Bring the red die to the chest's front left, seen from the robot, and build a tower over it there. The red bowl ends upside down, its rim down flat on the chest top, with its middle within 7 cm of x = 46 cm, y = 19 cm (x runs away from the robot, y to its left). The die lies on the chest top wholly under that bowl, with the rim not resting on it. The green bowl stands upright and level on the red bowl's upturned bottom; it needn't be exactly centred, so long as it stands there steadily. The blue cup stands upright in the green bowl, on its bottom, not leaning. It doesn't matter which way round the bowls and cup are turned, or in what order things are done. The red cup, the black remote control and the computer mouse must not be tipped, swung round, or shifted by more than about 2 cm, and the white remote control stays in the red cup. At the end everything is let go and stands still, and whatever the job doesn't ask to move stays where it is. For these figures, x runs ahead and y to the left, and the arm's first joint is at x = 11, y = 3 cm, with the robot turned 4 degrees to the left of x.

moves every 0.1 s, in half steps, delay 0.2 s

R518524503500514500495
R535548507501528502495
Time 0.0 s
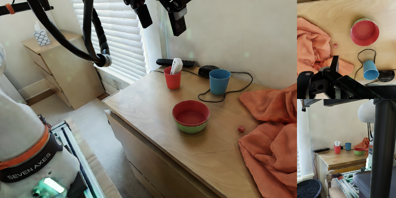C538 R506525326521597512443502582089e377455283

R541554509499530502500
R554568508499536504495
R562574508499542504495
R556564507499538504500
R560570510499540504495
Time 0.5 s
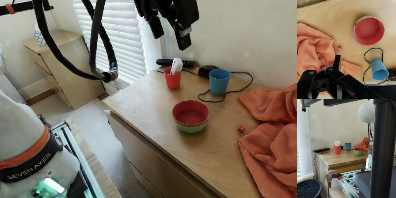C538 R510533328521597510455500590081e382451287

R563572511501542504495
R557560511501538502500
R561564510501540502495
R567566512501544502495
R563556512501538502500
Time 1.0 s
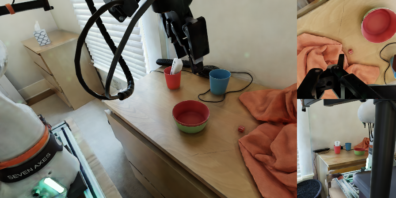C538 R519547329521598505479500598073e397443296

R567562513501540504495
R571566515501542504495
R567558513501538502500
R571564515501540502495
R573570513501544502495
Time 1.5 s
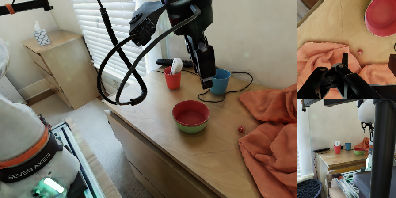C538 R527558331520598500503499600063e413439305

R567560512501538502500
R569566512501540502495
R574570511499542502495
R568562510499536502500
R572568511499538502495
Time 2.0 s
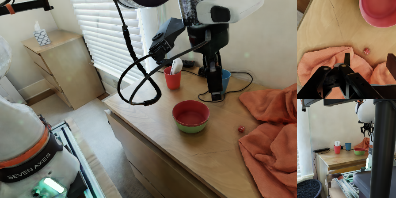C538 R536569333517599497528498596053e431439312

R576572510499540502495
R570562508498536499500
R572566509498536501495
R570566510498536499495
R567562512498534499495
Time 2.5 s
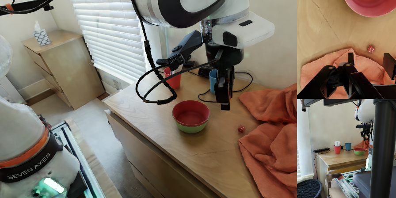C538 R544581335513599494549499587048e447443317

R555546510498524499500
R549540511498520499495
R545532510499518498495
R541528509499518498495
R538524506499516498500
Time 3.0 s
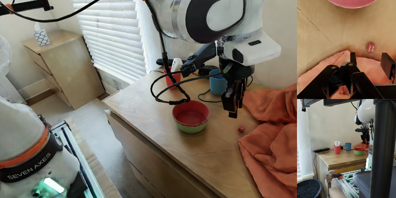C538 R551589336510599492562500579040e458448320

R534522505499514498500
R532518504498512499500
R530518506498512499500
R530516506498512499500
R526516505498512499500
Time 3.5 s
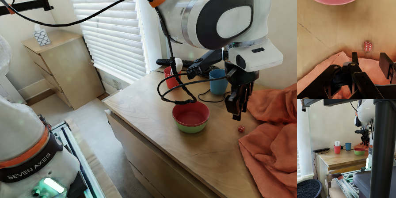C538 R555594336510599491568500573038e463452322

R522512504498510499500
R515506504498506499500
R514502504
R512498503
R512498501
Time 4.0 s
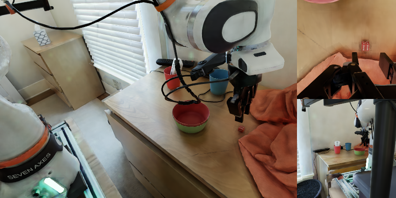C538 R557596337509599491571500570038e466454323

R510498501
R508500502
R504500501
hold
hold
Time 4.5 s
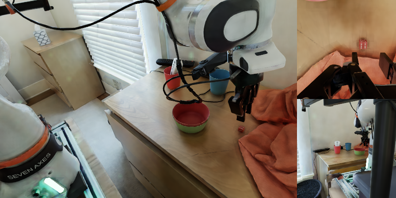C538 R558596337510599490572500570038e466454323

hold
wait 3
R498520499
R498538499
R498540499
R504546499
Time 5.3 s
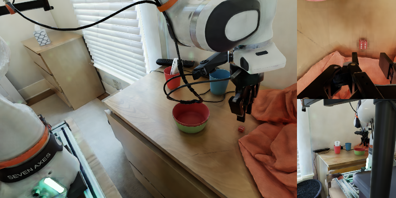C538 R558597337509599489572501569038e467455324

R510542501
R512538501
R512528501
R512524501
R512520503
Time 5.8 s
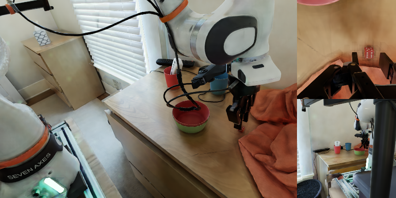C538 R557605336507599489572502569038e471458325

R512520503
R512522503
R512522503
R512520503
R510514503
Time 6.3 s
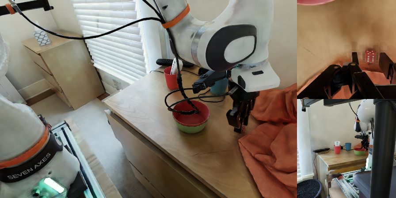C538 R557608336507599489572502569038e473460326

R510508503
R510504503
R509502504
R507502504
R505502503
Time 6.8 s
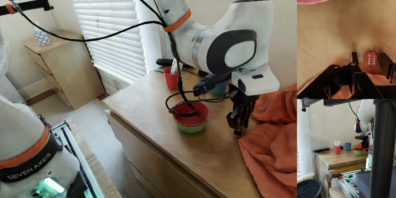C538 R558609336508599489572502569038e474461326

hold
hold
hold
hold
hold
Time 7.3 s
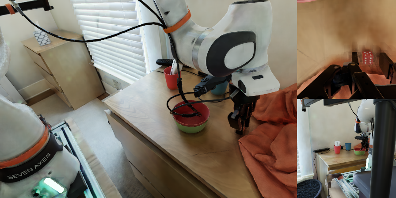C538 R559610336509599490572500569038e475462326

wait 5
R496500499500500500463
R496500499500500500463
R496500499500500500466
R498498499500500500476
R498498499500500500486
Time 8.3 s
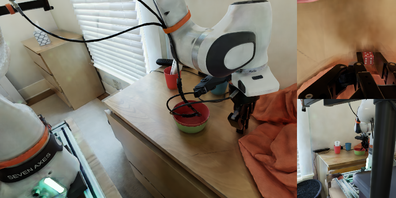C538 R559610336509599490572500569014e474461326

R498498499500500500487
R500498500500500500487
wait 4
R495452505502498501490
R489406510501496502490
R457384528505490505490
R422376546506484510490
R396410557507480512490
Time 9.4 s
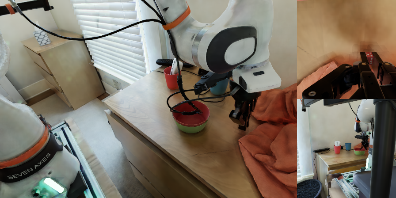C538 R559605337510599490572499569014e472459325

R387444559507480512490
R388472555507480512490
R416488538506486510490
R420492535504486509490
R424490538504486507490
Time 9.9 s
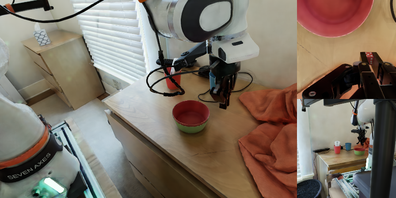C538 R543592348507600494565500576014e457449323

R415490548506484508490
R433488540507486506490
R431488542505488505490
R429488543505488503490
R421492549505488503490
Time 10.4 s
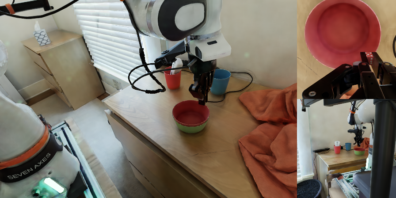C538 R531592354504600495560501580014e452446323

R435492543506490502490
R434494545504492501490
R432496546504494499490
R422498552
R437498541
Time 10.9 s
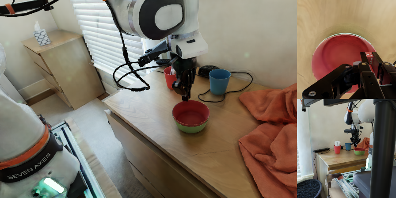C538 R518592362502600497554501584014e446444324

R435498543501498498490
R434500545
R429504550499498496490
R444502539
R442504539498498493490
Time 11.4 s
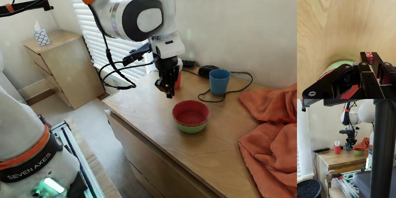C538 R505594371502600497553501585014e442443325

R440506540498498493490
R431510548496500491490
R446506540498500493490
R443508543498500493490
R441508544498500493490
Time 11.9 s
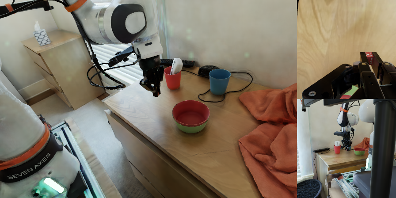C538 R492596378506600495553501585014e439442327

R433512551498500491490
R448510542498500493490
R455524538
R467536533
R471544530499500498490
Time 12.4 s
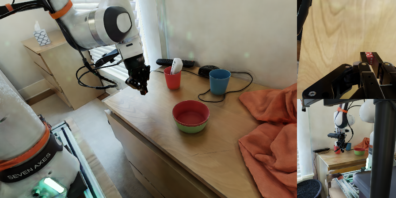C538 R482598384510599494553500584014e437443329

R476546529
R482542528
R493534527
R504530526
R510528523
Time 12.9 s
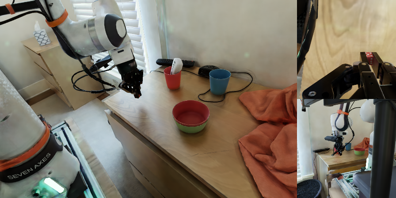C538 R475603387511599493554500584014e440444333

R513528520
R514530518
R512530518
R511528520
R511522520
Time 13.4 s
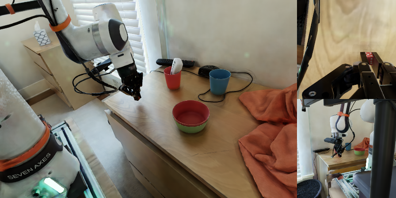C538 R474607387511599493554500584014e442446336

R511516520
R513512520
R514510518
R510508515
R508508510
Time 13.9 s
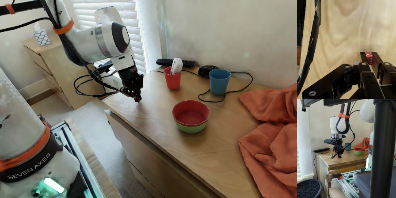C538 R475609389511599493554500584014e444448338

R503506505
hold
hold
hold
hold
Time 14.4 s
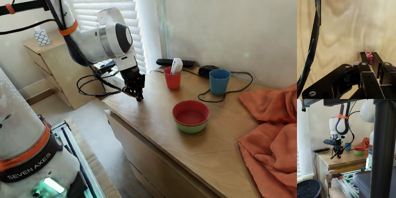C538 R476610390511599493553500584014e446449340

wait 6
R499498498499500498519
R499498498499500498519
R499498498500500500519
R499498498500500500510
R501498498
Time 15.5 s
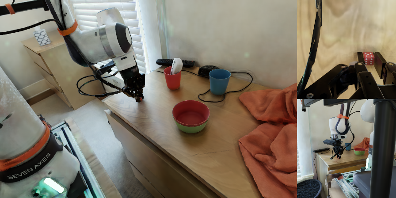C538 R475610390512599493553500585032e445449340

R501498498
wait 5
R505456495490498489500
R508414494482496481500
R529400483473494470500
R545398479468492463500
R566424470469494461500
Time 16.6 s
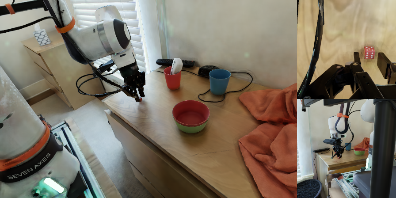C538 R477604388517598486552503585033e442447337

R582452464469494461500
R572478471477496471500
R577490473476496473500
R584494472473494470500
R573498482476496475500
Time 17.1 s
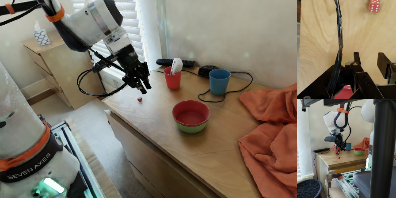C538 R488593381537588472549506587033e436443333

R577502483476496473500
R584502481475494471500
R574502486478494475500
R579502484476494473495
R586500481473494470495
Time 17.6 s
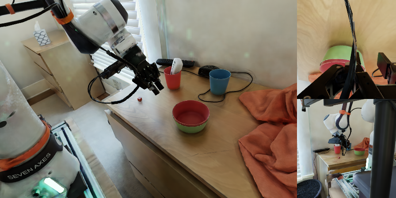C538 R501591374552576462548511587033e439445336

R573502488476496473500
R576504487476496473500
R573504488478494474500
R573502488478494474500
R557506496482496481500
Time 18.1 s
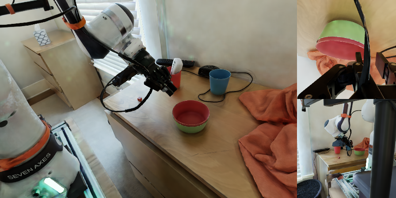C538 R512590368562563454548515586027e442448340

R549506501486496484500
R545504503486496484500
R543502503488496484500
R541504502487496486500
R536504505489496487500
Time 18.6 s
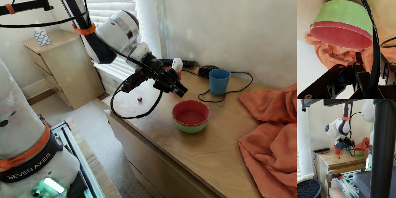C538 R520589364569552450548518586027e446451345

R534504505491496487500
R531504506490496489500
R531504506490496489500
R529504508492496490500
R524506511494496492500
